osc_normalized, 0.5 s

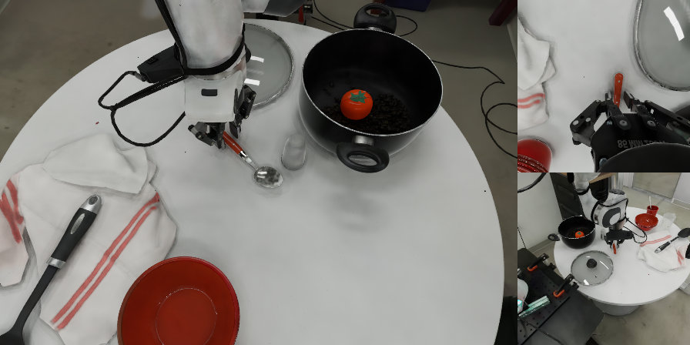R 560 -95 16, -1 1 -100, -67 74 1, 33. Camera 903 -43 549, -45 1 -89, 2 100 0

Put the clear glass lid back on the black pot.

[-0.126, 0.010, 0.200, -0.003, -0.004, -0.026, -0.73]
